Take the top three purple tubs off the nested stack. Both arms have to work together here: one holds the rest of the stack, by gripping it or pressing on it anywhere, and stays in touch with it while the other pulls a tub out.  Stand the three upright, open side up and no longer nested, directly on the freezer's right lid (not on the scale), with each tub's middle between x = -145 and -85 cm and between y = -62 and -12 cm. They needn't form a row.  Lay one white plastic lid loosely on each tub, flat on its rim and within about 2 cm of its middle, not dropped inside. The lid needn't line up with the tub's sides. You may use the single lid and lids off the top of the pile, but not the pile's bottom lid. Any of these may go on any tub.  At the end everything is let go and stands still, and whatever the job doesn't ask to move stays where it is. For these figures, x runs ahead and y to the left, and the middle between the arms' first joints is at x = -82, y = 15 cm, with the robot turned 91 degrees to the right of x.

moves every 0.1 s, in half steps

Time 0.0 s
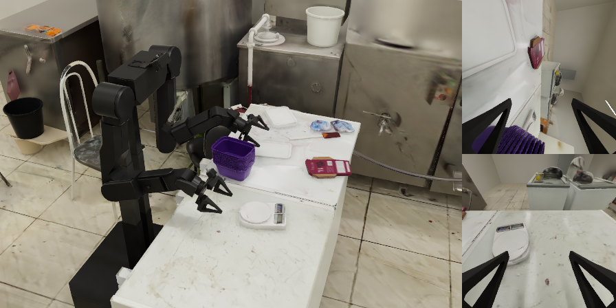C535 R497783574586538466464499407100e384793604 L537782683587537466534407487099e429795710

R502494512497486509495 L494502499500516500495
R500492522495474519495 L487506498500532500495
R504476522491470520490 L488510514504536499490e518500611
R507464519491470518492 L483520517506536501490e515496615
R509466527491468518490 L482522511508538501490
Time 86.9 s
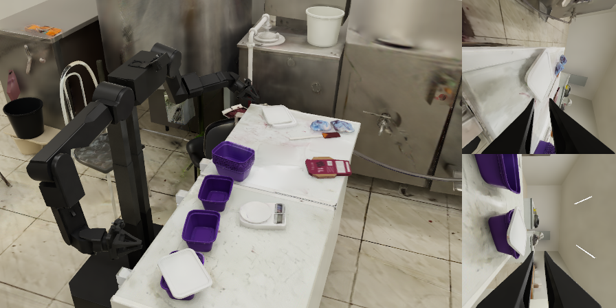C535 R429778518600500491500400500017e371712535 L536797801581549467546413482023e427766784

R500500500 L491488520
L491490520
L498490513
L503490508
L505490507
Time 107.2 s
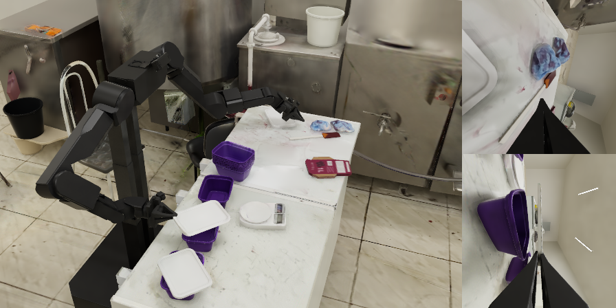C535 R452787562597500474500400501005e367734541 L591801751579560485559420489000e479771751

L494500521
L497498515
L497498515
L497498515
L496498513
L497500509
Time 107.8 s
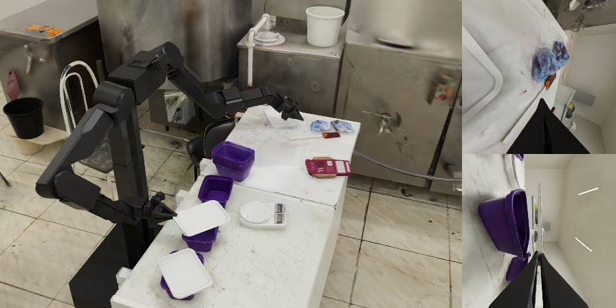C535 R452787562597500474500400501005e367734541 L591801753579560486559420489000e478772752

hold
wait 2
R504522499 L493518507
R506544501 L486536515
R506548499 L477554520
R508534497 L475566521
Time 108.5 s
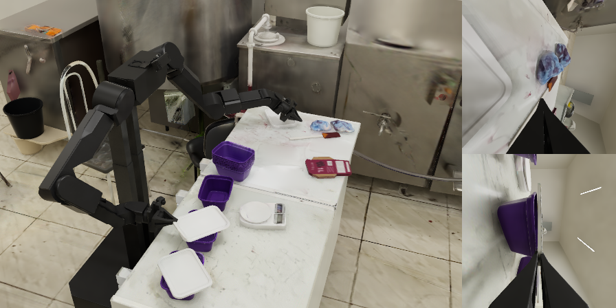C535 R452795563597501474501400499005e367740544 L589805756581558486556418488000e476773753

R508510490 L480556516
R508500490 L484542511
R509496492500502498514 L491524506
R509496492500502498514 L494516503
R509496494498502498511 L496512501
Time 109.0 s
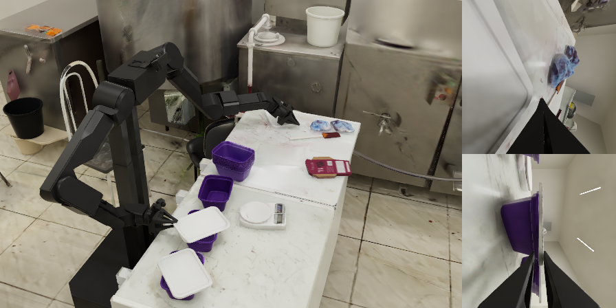C535 R452796563597501474501400500016e367741544 L587810757580559486557419489000e474774754

R508494497 L498510500
R506494499 L498512500
R504496499 L498508500
R504496499
L488500512
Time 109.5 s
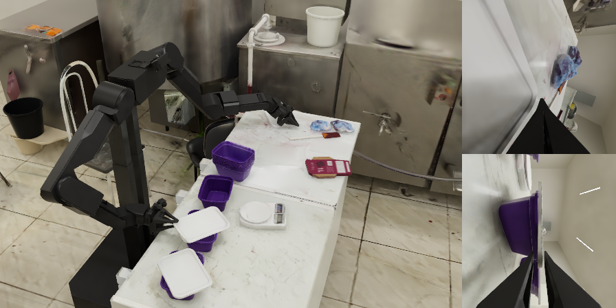C535 R453796562597500474500400500017e368741544 L587811758579559486558420489000e473774754

L476498527
R477496506 L466500539
R452492513 L469492540
R436462518 L476470527
R432430518503498506500 L483448517
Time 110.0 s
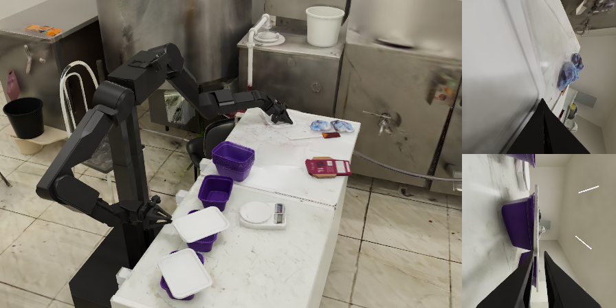C535 R445792565596500472500400500017e365738544 L579811765578561486561421490000e467775759

R453412512 L476438525503504493514
R468426514 L464440539502506489507
R474452515 L459464544503504493500
R482476513 L455478543503504495500
R491492504 L454478539501508492505
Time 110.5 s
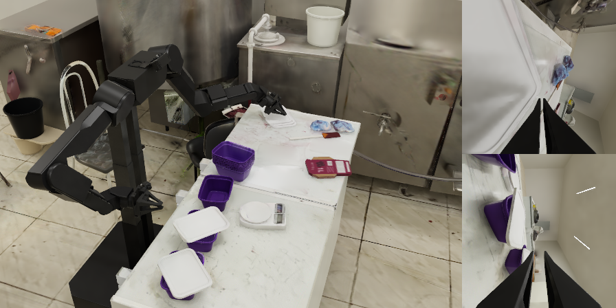C535 R439779567596499474499400500017e364725539 L571804772579559482558419489004e459775765

R494498501 L446480550501508494506
R494500501 L443484557501506496509
R494500501 L448480552503506493506
R494500501 L446482548503506493500
R496500501 L445484546501508494506
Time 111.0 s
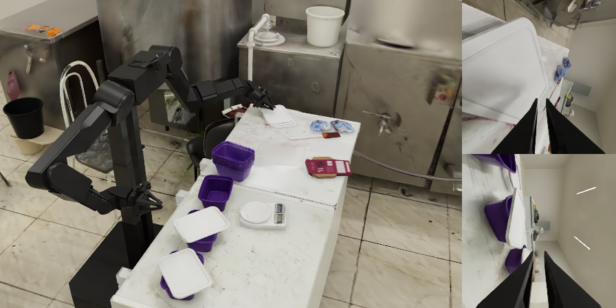C535 R439779567597500474500400500017e364724539 L556801785580555476553416486015e445773774

L446482548501508494506
L446482552503506495500
L446484550501506496506
L451486543501506496506
L458492540501504496500
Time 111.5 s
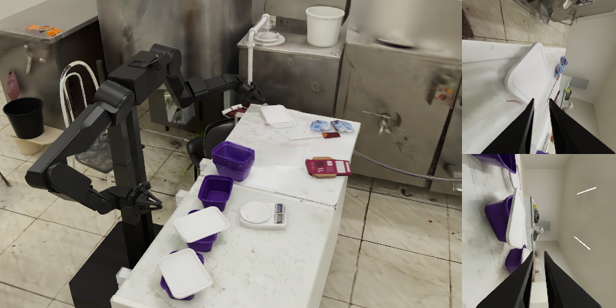C535 R439779567597500474500400500017e364724539 L544798796581552471549414483024e434770779

L465494531502504498500
L478502522
L483500517500502500500
L484498515
L481500520
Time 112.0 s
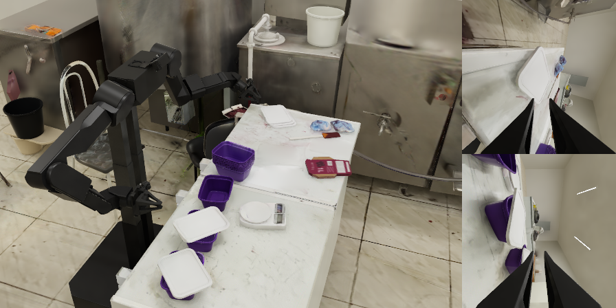C535 R439779567597500474500400500017e364724539 L539797800581550469546413481024e430769781

L482502515500500500500
L486500513
L486502513498502500500
L486502513
L486500515
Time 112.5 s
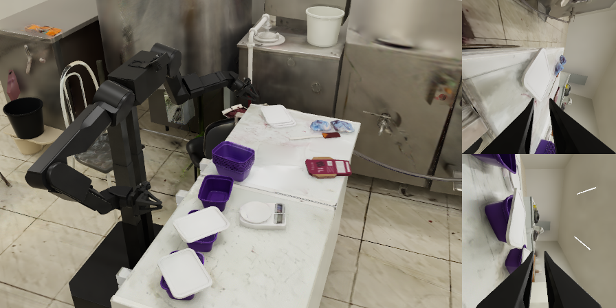C535 R439779567597500474500400500017e364724539 L535797803581549467546413481024e428767783

L492500510
L495502505
L498502502
L500500500
hold
L506524501
L513548502
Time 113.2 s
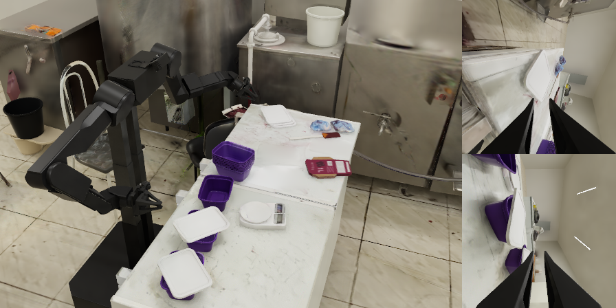C535 R439779567597500474500400500017e364724539 L534798805581549468545413480024e428767783

L516572499
L523580492
L524566488
L520556486
L516530487
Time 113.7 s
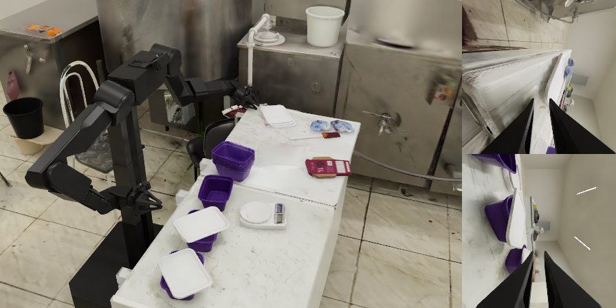C535 R439779567597500474500400500017e364724539 L538811806581549468545413481024e434769781

L510514490
L514508485
L521508482
L527508479
L528510477
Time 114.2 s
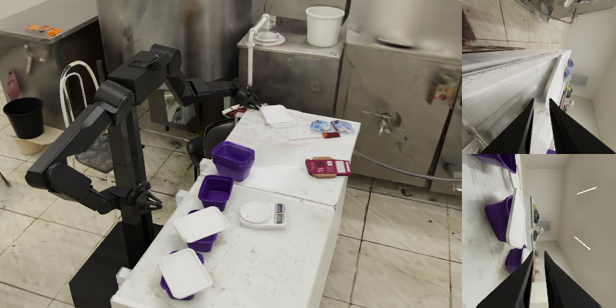C535 R439779567597500474500400500017e364724539 L541812805581549468545413481024e437769781

L527508479
L527508479
L519498482496504491494
L514488485492502479494
L508486488488500476489
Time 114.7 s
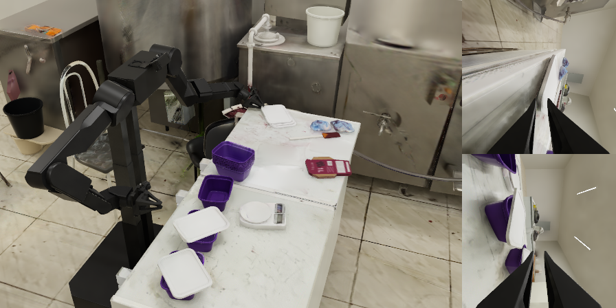C535 R439779567597500474500400500017e364724539 L545809804585541466537409481016e440769780

L508480490485498474493
L507486484483498475494
L505488483483498475500
L506498487487498486494
L506508487493498495495
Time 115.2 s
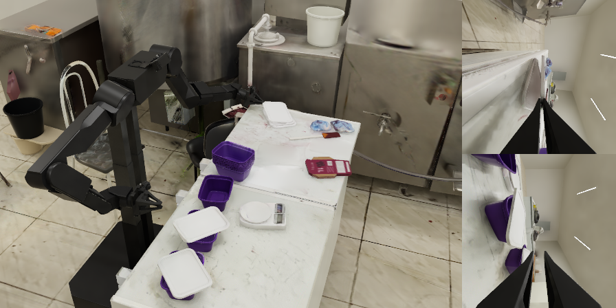C535 R439779567597500474500400500017e364724539 L545804804590523464520403489004e440771777

L506508487
L506506487
L506506487
L506506487496500499504
L504506487
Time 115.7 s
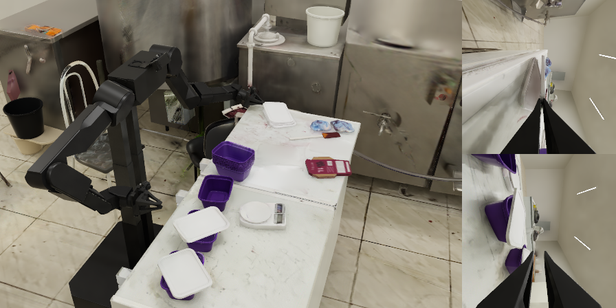C535 R439779567597500474500400500017e364724539 L545804803591522464519402490004e441772777

L503504493
L502502498
L502500498
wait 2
R525496516500496500500 L501474496497502492500
R548492532500494500500 L501448494493502485500
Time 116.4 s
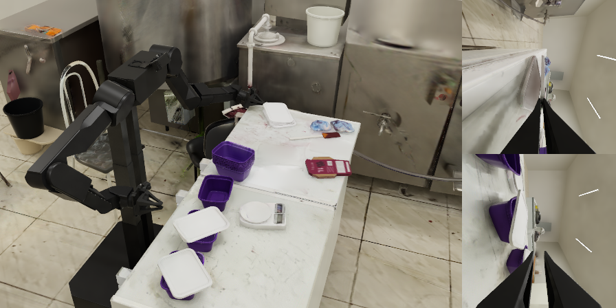C535 R440780568597503476503400501017e365724539 L546803802591518463517402493004e441773776

R568478539501494496505 L502434475495506483500
R575474543505494493505 L502432457499510486500
R575474543504492491500 L502436445500514490500
R550478528503496491500 L494460465501510494500
R547480524503498493500 L494464465503510495500
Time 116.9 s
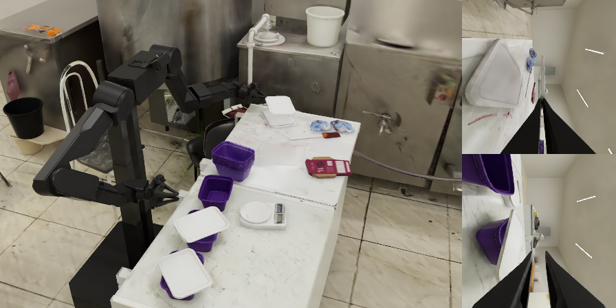C535 R453777576598501481502400501021e366730540 L547790793590508456508400496004e439775773

R555484533502494498500 L494460454501512496500
R571474542505492493500 L495448438501514494500
R552476531505496493500 L494460454501512496500
R550478530503496493507 L495462450503514493500
R557484534501494496507 L496464442501514496500
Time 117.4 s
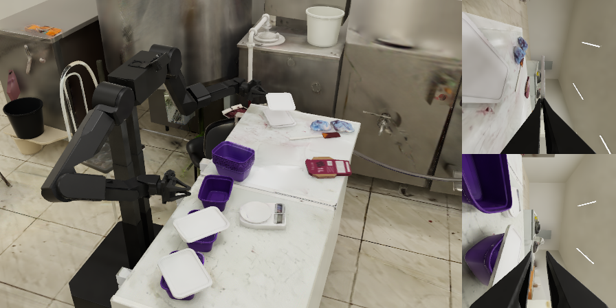C535 R464775583599503485504400502023e370737541 L548781784586504450503400498004e437777771

R571476542503492493500 L495458428501516496500
R552478531505494493500 L494468444501514496500
R550478530503494493500 L496470444501514496500
R557484536502494498500 L499474435502514498500
R571476544503492495500 L499468417501516496500
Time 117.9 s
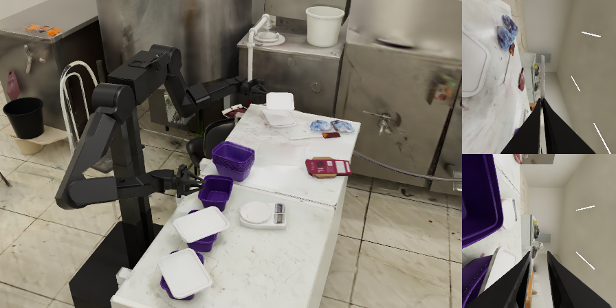C535 R478773591600502491502400502027e377747544 L547773769580501440501400499004e437779768

R551478536503494495500e531540517 L497476436502512498500
R548482532503494495506e531538517 L497480436502512498500
R557480536503494495507 L499480427502514498500
R569478543503492495505 L500480411499518496500
R554478527501494494500 L502482431499512496500
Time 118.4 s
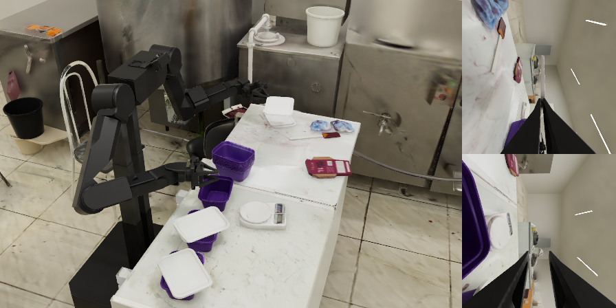C535 R489770599600501496501400500033e386755548 L547770755574501433500400500004e437781766

R551488523500496498500 L502484435501512496500
R559494532500494500500 L501488427504512497500
R573482544501492496500 L502490410502514498500
R553484533502494498500 L499490429500512498500
R550490528502496500506 L500490433502512498500
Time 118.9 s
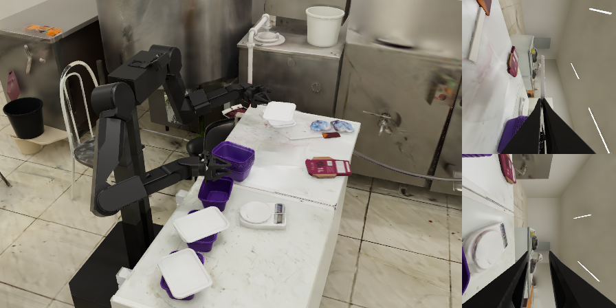C535 R501767606600501501501400500034e398761552 L548769739569499427500400501004e439783761

R557492534500494500506 L501488429504512497500
R573484542500492498500 L500488411502516498500
R555484533501494496500 L498490431502512498500
R544490520500496498500 L499490437502510498500
R541498523500496500500 L499490429502512498500
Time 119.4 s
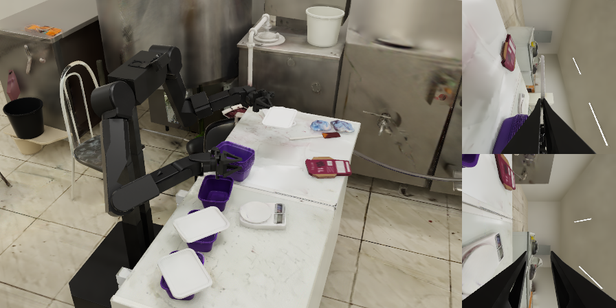C535 R511766613600501505501400501038e407763555 L548768727563500423500400500004e442784758

R550488528500494498500 L500488411502516498500
R539486527 L500490431502512498500
R523494512 L499490437502510498500e516508475
R511498504 L499492429502510498500
R509498504 L498486409497514496500
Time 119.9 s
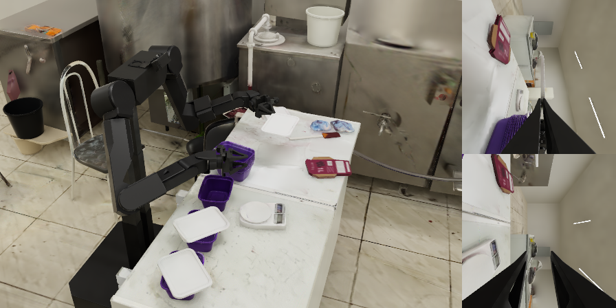C535 R517764616600500507500400501038e413764558 L549768709556500417500400500004e447786751

R509498504 L496490432500512498500
R509496504 L497490440502512498500
R509496504 L498492433504512497500
R507494505 L499490413502514498500
R505498503 L496492432500510500500
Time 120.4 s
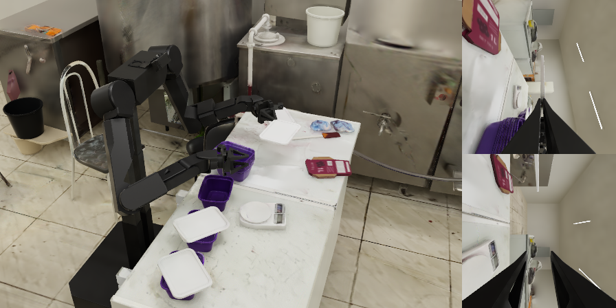C535 R518764616600500508500400501038e414764558 L550767693548500412500400500004e452787745

L497494436500510500500
L498494431502512498500
L499490415500514498500
L499496437500510500500
L500504441500510502500
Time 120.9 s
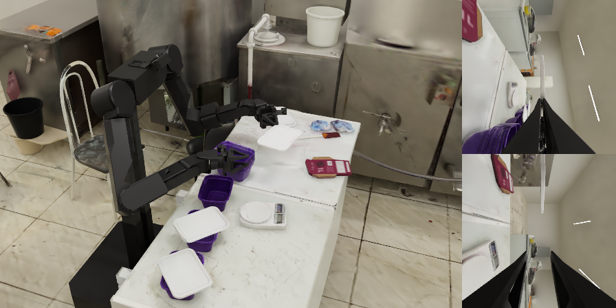C535 R518764616600500508500400501038e414764558 L550764678541499409498400500004e458787739

L502506435502512502500
L501500414500514500500
L499500435500510500500
L499504439500510502500
L501508439502510502500
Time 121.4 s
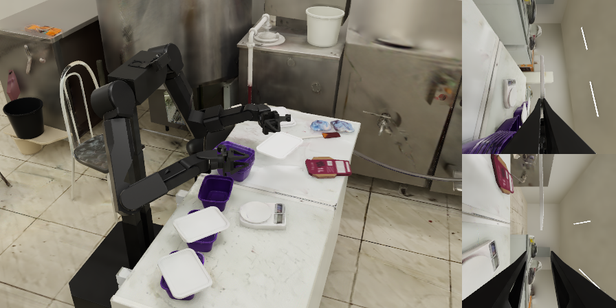C535 R518764616600500508500400501038e414764558 L550764664534499406499400500004e463787733

L501502429502512502500
L497500438500510502500
L500504464502506502500
L499508472502504500500
L499506472502506500500
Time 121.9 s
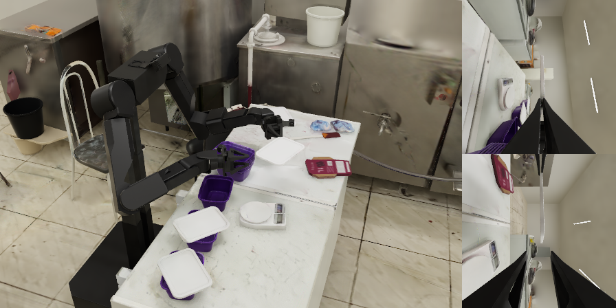C535 R518764616600500508500400501038e414764558 L551764654529499404499400501004e468786727

L498504468500506502500
L499502472
L498504476502504500500
L496506478
L498504478
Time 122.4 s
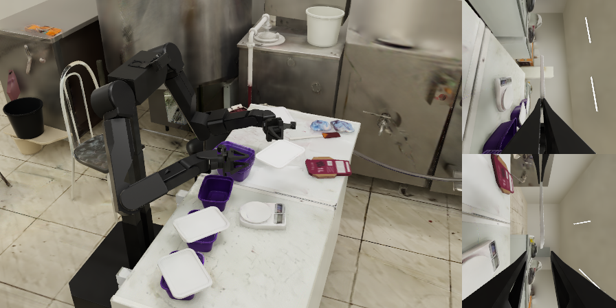C535 R518764616600500508500400501038e414764558 L551764649527499404499400501004e470785725

L496504476502504502500
L496504480
L498502486
L499504492
L497506492
L497506492
L497506492
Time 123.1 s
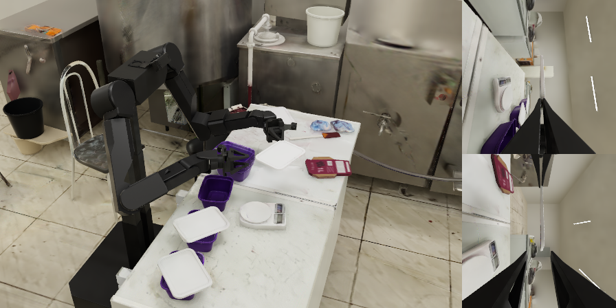C535 R518764616600500508500400501038e414764558 L551763647526499403499400500004e470785724

L495504493
L497502494
hold
hold
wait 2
R515500503500502500500
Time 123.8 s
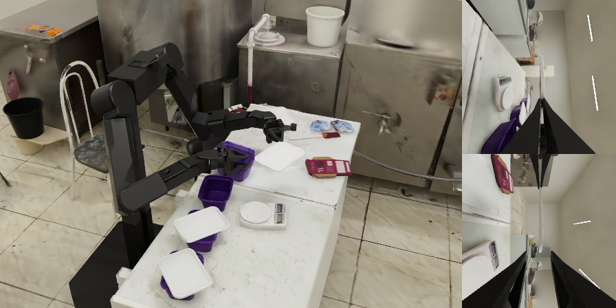C535 R518764616600500508500400501038e415764558 L551764646525500403499400500004e471784724

R527502505500504500500
R530500507
R521502502500504500500
R516504497
R516502497
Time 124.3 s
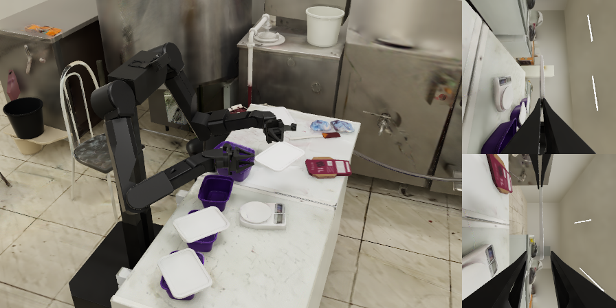C535 R523764618600500506500400500038e419766561 L551764646525500403499400500004e471784724

R516500497
R518500497
R518500499
R514500498
R508500497500502500494
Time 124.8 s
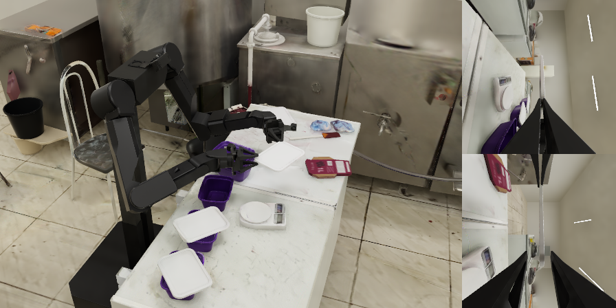C535 R527765618600500505500400500037e422766562 L551764646525500403499400500004e471784724

R501500496500502500494
R502498498500500500488
R499498496500500500488
R499498496500502500488
R499498496500500500488
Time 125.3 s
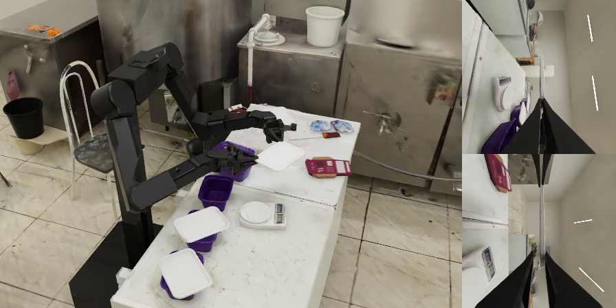C535 R527765618600500505500400501015e422766562 L551764646525500403499400500004e471784724

R500498500500500500490
R500498498500500500493
R498502500500500500495
R498504498
R498504500
hold
R498502500500500500504
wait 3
L500500502498500500519
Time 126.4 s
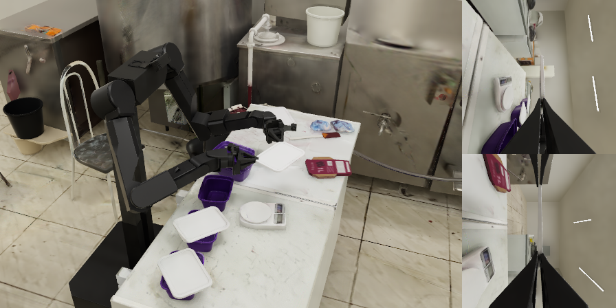C535 R527764618600500505500400500004e422765562 L551764646525500403499400499006e471784724

L500500502498500500519
L500500502500500500513
hold
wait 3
L493502528
L486502555
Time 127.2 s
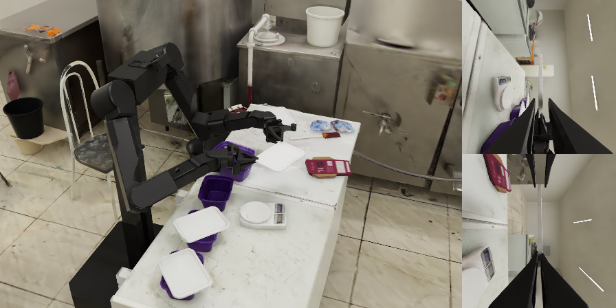C535 R527764618600500506500400500005e421766562 L550763646524499403499400501021e470785724

R479506498 L473500574504492501500
R459510495500502500500 L468508591511484504500
R451512499 L463500578510486500500
R440510495500504500500 L459492568512484498500
R432510496 L457492569514480501500
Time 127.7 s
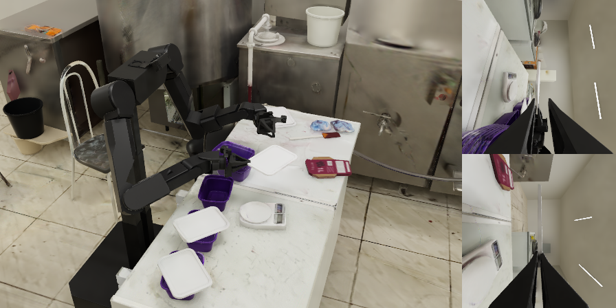C535 R518767617600500502500400499005e414767561 L543763661534507406505400494021e460788733

R421514500500502500500 L450494574516480501500
R420518498 L450490572516480501500
R423512500500502498500 L452488572516480501500
R423512500 L452488570516482499500
R451510501 L468492548512488498500
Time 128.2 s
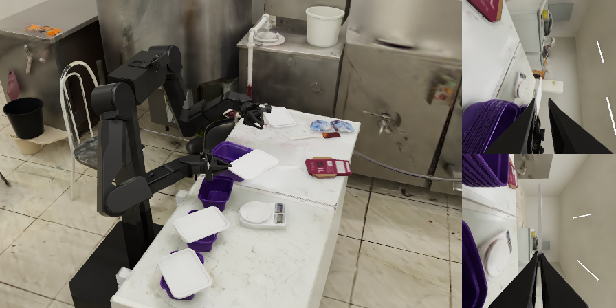C535 R500772616600500499500400500005e400767558 L533762676547519414511402484021e449789741

R451510499500502502500 L475494539510490498500
R442506496 L475498541511488502500
R422516498500502500500 L468500550511486502500
R449516499 L476500537508492499500
R453510500500502502500 L487498521506496497500
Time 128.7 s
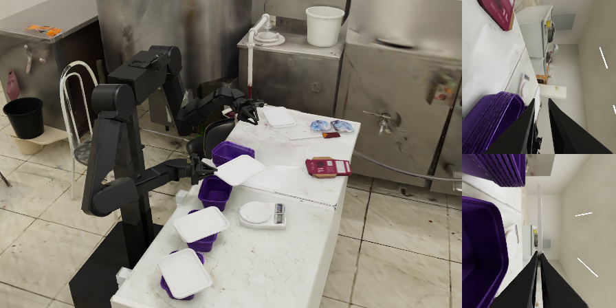C535 R487776614600500496500400500005e389766556 L528762682553523419514403481021e444790744

R442506496 L496502513
R422518498500502500500 L496502511
R447518497e455492500 L496504511
R455512500500502502500e460496503 L496504511
R453506496 L497504509
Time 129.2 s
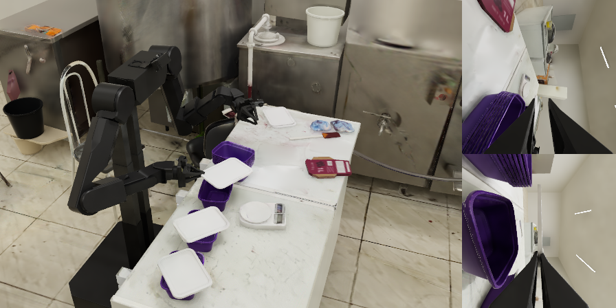C535 R474779614600500494500400500005e379764556 L528762683554524419513403480021e444789745

R448510495502504500500 L499502506
R456514492
R473506497
R486514499
R492518499
